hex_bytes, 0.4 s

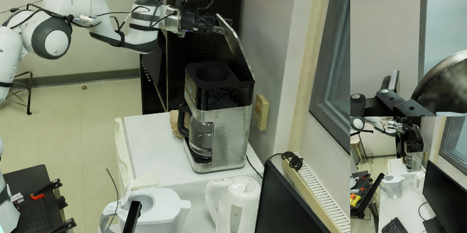R 178 512 1378, 93 2 -37, -37 -2 -93, 84. Camera 1005, 0 53 85, 100 0 0

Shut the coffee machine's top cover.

7377C961681B7B17FD0C7
